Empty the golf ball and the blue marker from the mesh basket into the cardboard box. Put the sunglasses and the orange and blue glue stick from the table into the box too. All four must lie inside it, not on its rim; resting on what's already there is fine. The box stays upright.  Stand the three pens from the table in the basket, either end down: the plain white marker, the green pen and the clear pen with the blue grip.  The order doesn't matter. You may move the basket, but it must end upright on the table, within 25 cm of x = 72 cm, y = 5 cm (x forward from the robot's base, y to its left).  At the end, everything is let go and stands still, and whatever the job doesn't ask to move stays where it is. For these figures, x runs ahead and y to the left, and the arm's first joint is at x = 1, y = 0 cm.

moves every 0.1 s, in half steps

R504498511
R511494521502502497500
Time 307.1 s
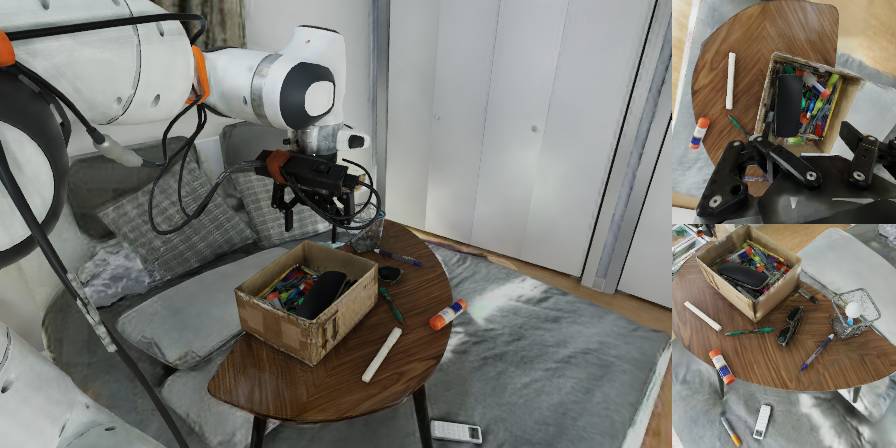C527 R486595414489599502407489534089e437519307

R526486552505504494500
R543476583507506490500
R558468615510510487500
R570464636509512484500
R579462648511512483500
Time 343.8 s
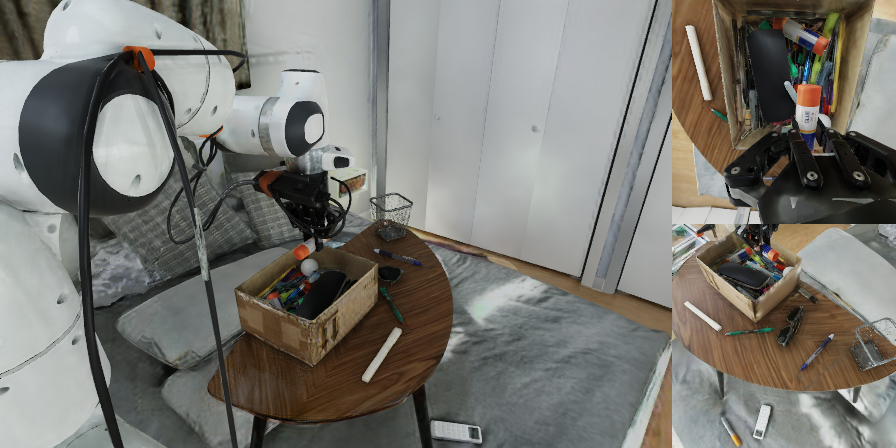C527 R485612437498600500417498555026e444521325

R501496496498504496490
R500496497
R497496498
R497498498
hold
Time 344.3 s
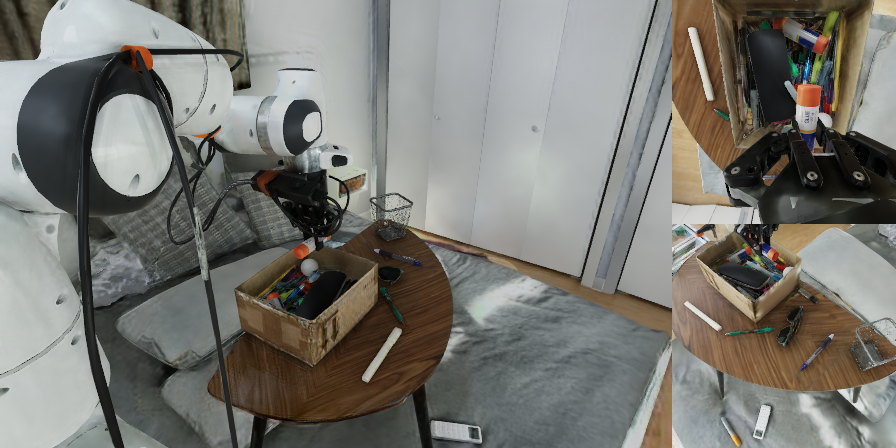C527 R485611437500600500418500557026e444520325

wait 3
R509502492500496500490
R520506487500492500490
R546512472500478500490
R570518460500466500490
R585526454502460501490
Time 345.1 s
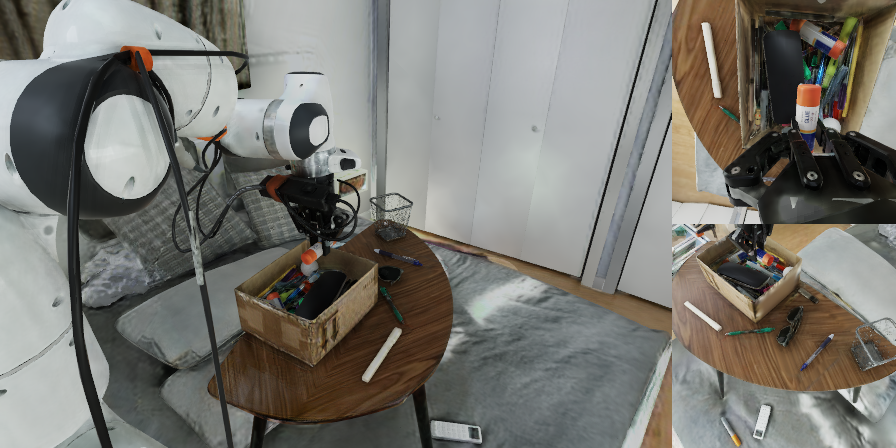C527 R490613432500600498413501549026e444520324

R590532455502460501490
R566548472504468501490
R542562487506478499490
R519562502506486499490
R508556509504490501490
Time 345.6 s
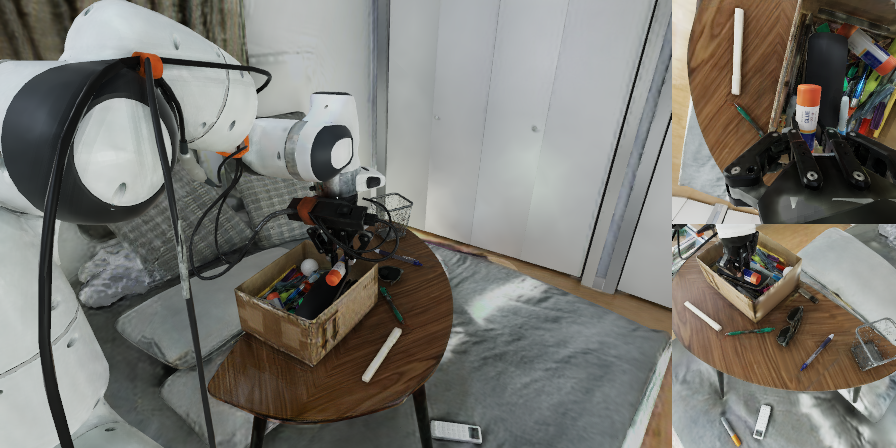C527 R499621426500600498407501537026e446520324

R510536513504492501490
R511520516504494501490
R512510517506494499490
R512508517506496499490
R512508514506496499490
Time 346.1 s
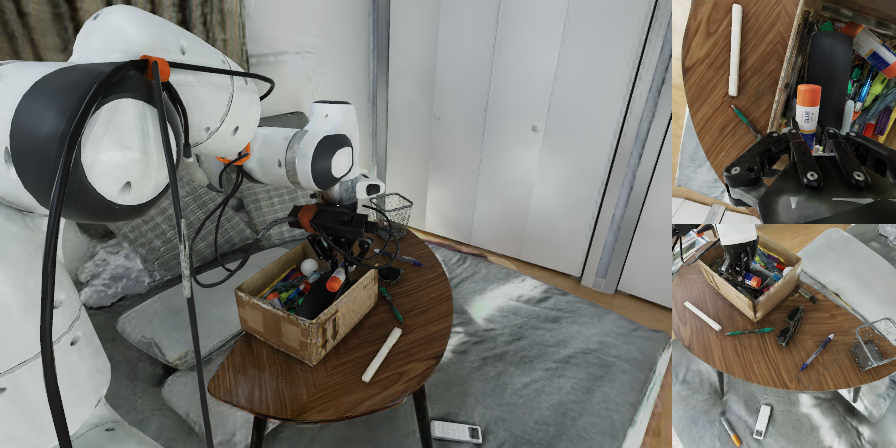C527 R499624426500600498407501536026e446521325

R512508514504496501490
R509508512
R508506509
R505504506
R501500506
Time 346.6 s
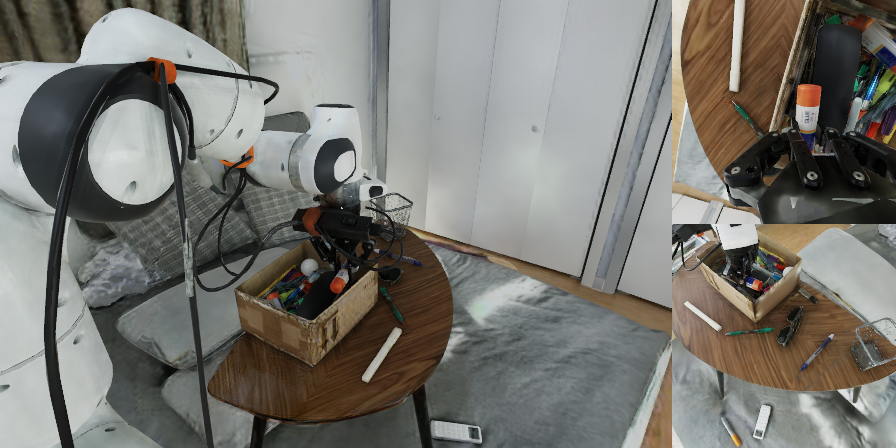C527 R501626427501600499406501534026e447521326

R498496506
R496494505
R499494504
R498496503
hold
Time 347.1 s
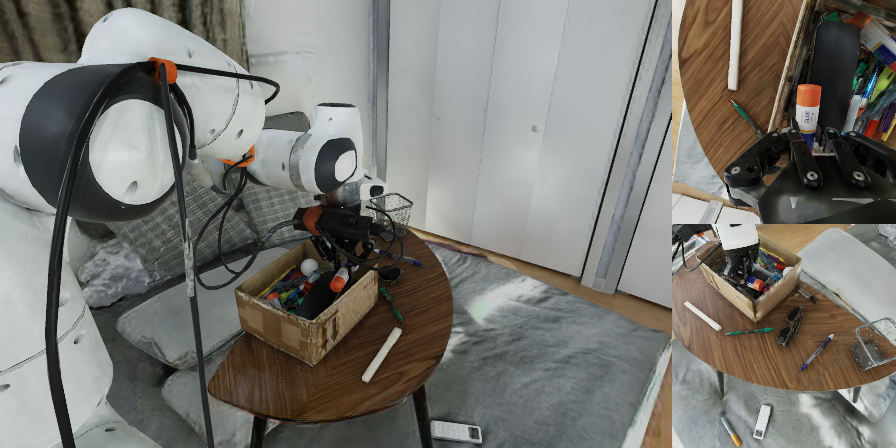C527 R501625428500600500406500534026e447521326

hold
R498500499498500499517
R498500499498500499517
R500500497498500499517
R501500498498500499511
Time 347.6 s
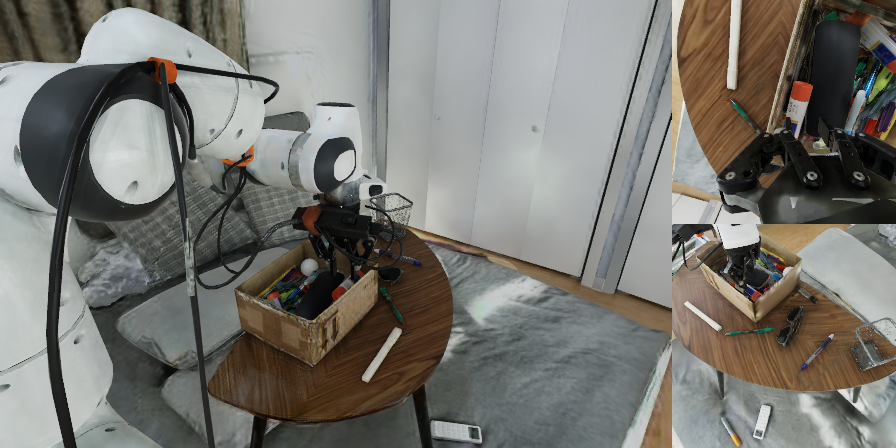C527 R500625428500600500406500534042e447521326

hold
hold
hold
hold
hold
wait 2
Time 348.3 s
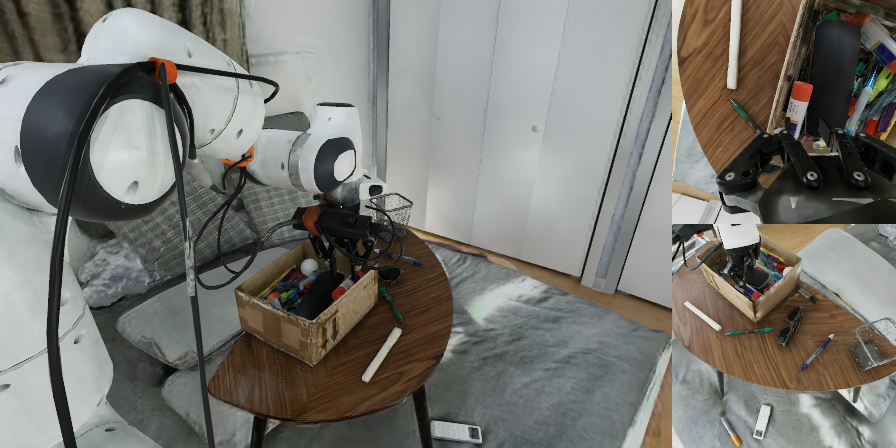C527 R500625428500600500406500534043e447521326

hold
hold
hold
hold
hold
R498486499
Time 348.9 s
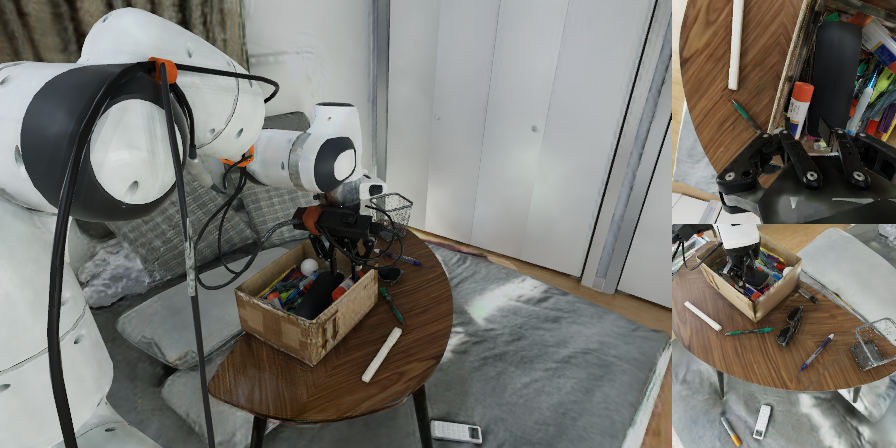C527 R500625428500600500406500534043e447521326

R498472499
R500450500
R500430500
R508428516502512504500
R513432532502524507500
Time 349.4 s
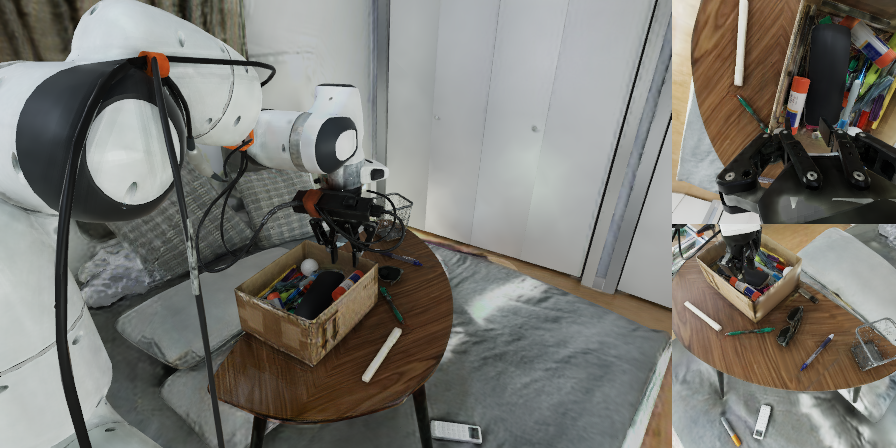C527 R502616429500600499407500536043e447521326

R520450550502546514500
R522470567504562521500
R526492578502572527529
R528504582500576530529
R530512583497578530526
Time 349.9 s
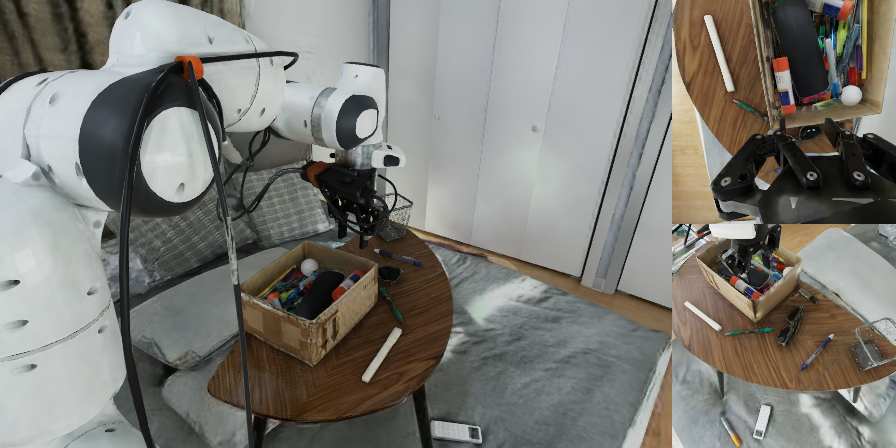C527 R506611438490599501429492570060e453524334

R530514583495578529516
R528520582493578530507
R527522581491578531500
R525530577489578532500
R524536574487578530500
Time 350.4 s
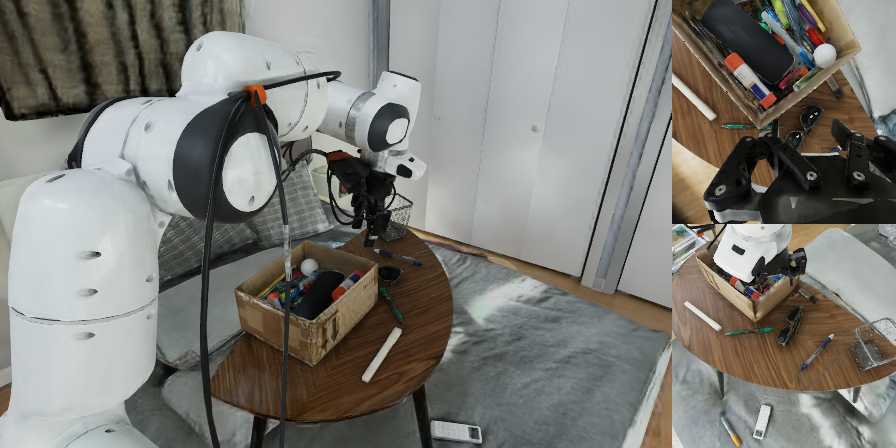C527 R511615449475597504474489596072e463532346

R524546568484576531500
R519554565483574529500
R516560555485560526500
R513566545489548522500
R507554533493530515500
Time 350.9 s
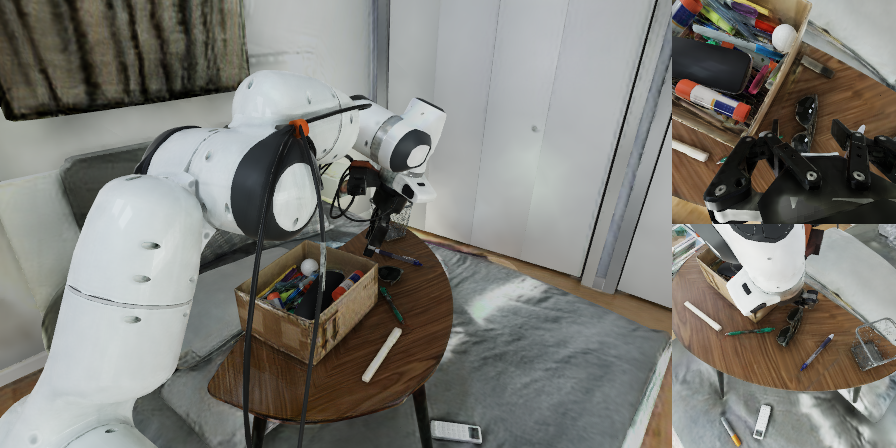C527 R514627457463593506514499599072e470542356

R503540525497518510500
R501518521501510506500
R498502519503508502500
R499492517503506502500
R498492516504504501500
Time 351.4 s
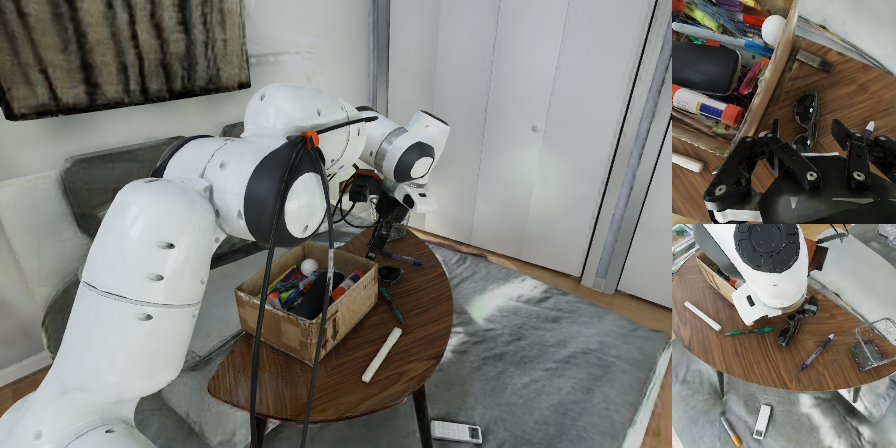C527 R515632458461592505519502598072e472545358

R496492515506504502500
R498496513503504502500
R499496512
R500498507
R498500506
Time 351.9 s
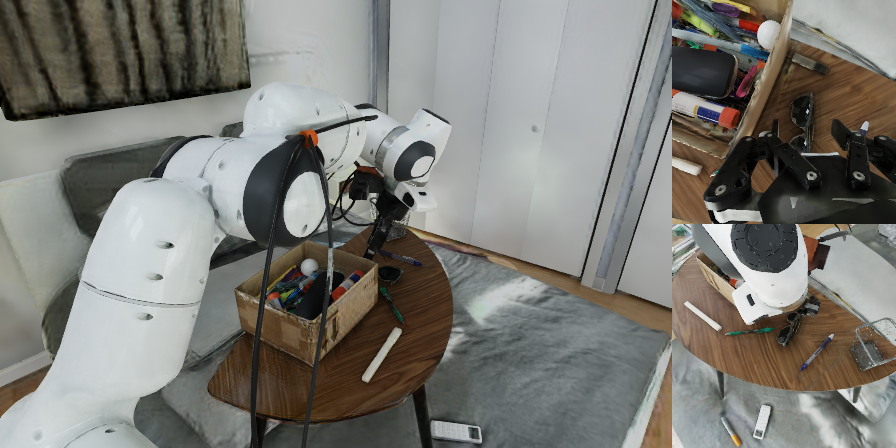C527 R514630459460591508520501598072e472545359

R499502504
R500504503
R502502501
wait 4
R500516500
R500530500503502500500
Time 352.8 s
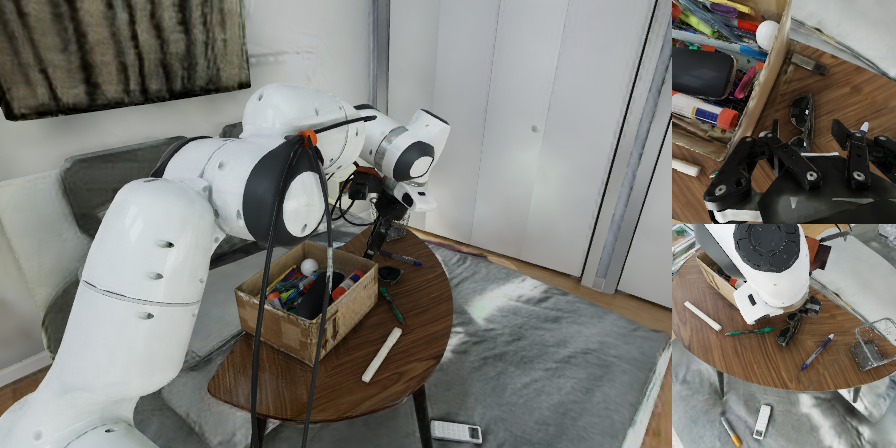C527 R514631460460591507521501598072e472546359

R499550502503504500500
R496562499501506498500
R494556495
R492550494
R492540494500502500500
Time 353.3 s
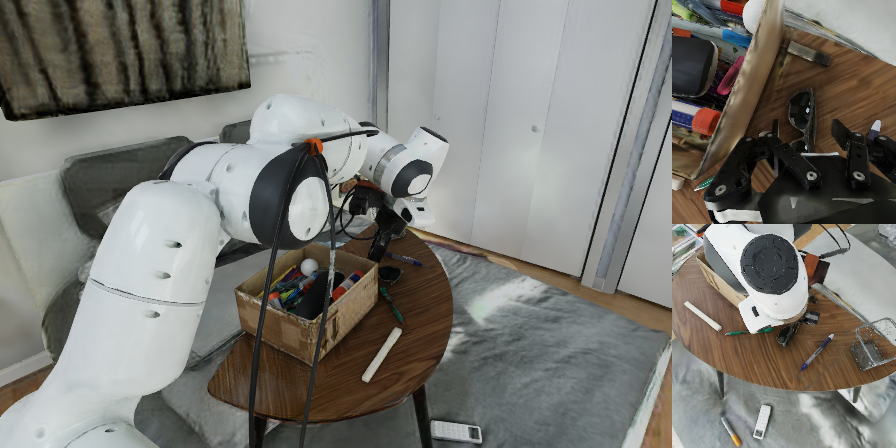C527 R515640461460591508523501597072e473548361

R493534492
R493530492503502500500
R493528492
R492526491503502500500
R492524491
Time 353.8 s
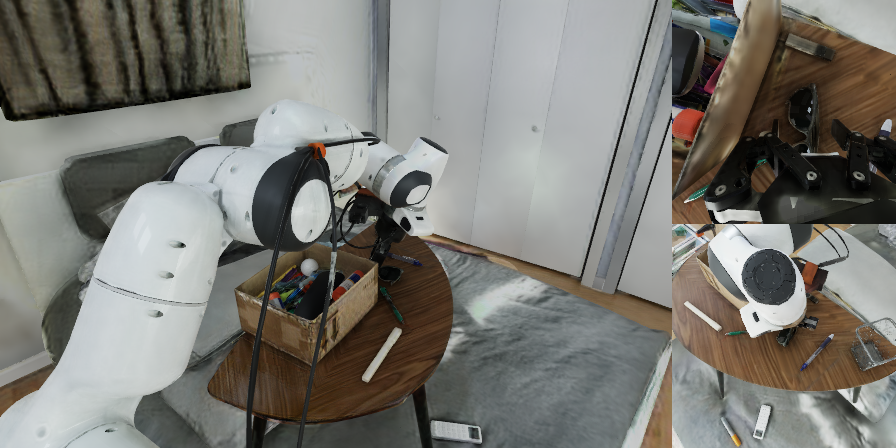C527 R514645461460591509525501597072e473549362

R492524491
R492522491
R492516491
R492510491
R493506492
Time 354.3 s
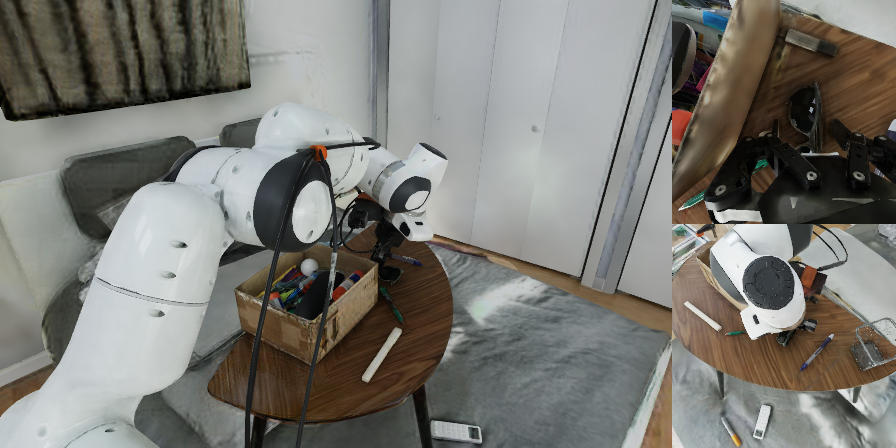C527 R514648461460591509526501597072e473549362

R493504492
R493502492501498498460
R494500491501500498460
R493496490500500500460
R492500487499500502460
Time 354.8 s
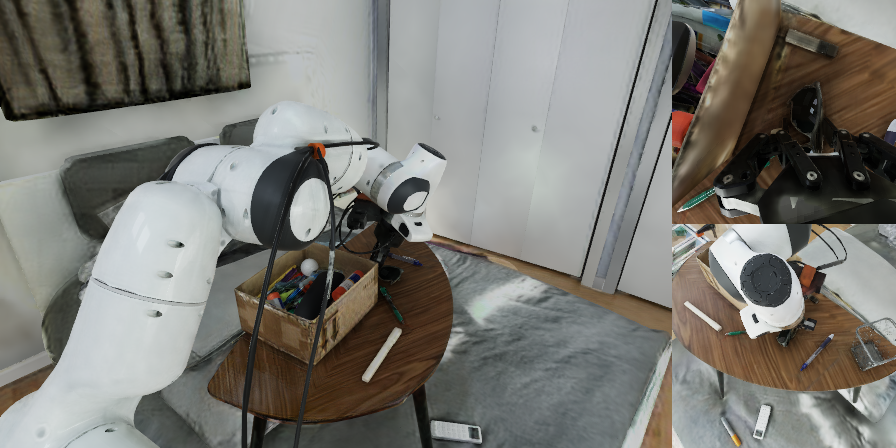C527 R514648461461591511526500597049e473548361

R494504491500500500460
R496504495500500500460
R496504495500498500460
R498504496499498502460
R500504497
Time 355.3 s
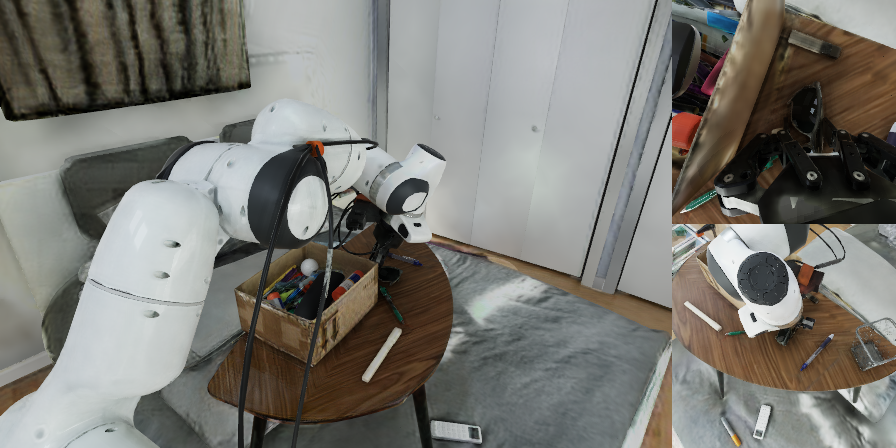C527 R514648460461591511526500597047e472547361

R498504499
R498504499
R498504499
R498504499
R498504499
R498504499
R498504499
R498504499
R498504499
R498504499
R498504499
R502490501
R502476504
R509434512
R514392518
R519358525
R525340527
R508348509497496498490
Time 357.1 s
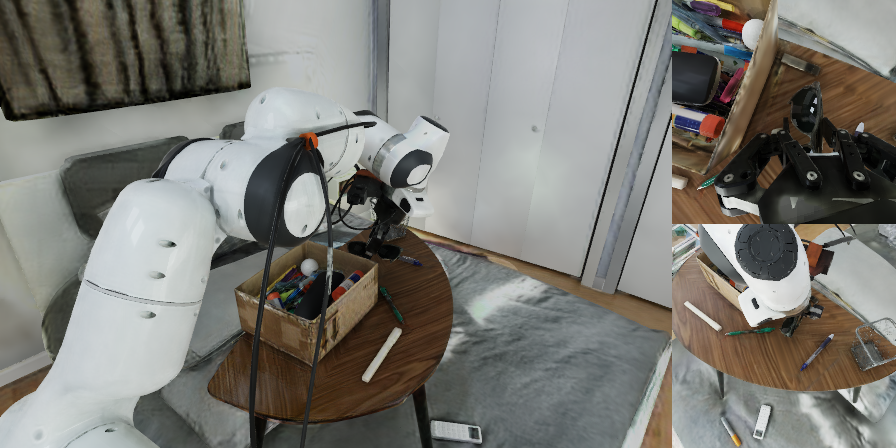C527 R514631463460591512524498597047e471546359

R493362490495488496490
R460382457493466492490
R434392435494446488490
R412404418494428488490
R400416404494420491490
